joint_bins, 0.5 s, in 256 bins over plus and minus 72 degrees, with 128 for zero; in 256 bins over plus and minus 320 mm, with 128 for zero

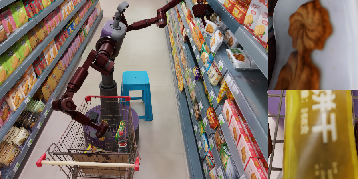R joints 74 -30 -110 -94 -72 -55 61, 17 -393 -434, -15 72 -68, 99 13 -8, 54. L joints -37 94 -50 -28 -75 91 21, 786 115 310, 33 -60 -73, -85 -52 5, 42. Base. Head -8 34. Camera 428 -1716 921, -9 82 -56, 99 11 0

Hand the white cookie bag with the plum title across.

128 128 128 128 128 128 128 150 127 128 128 130 128 128 128 96 128 128 128 128 128
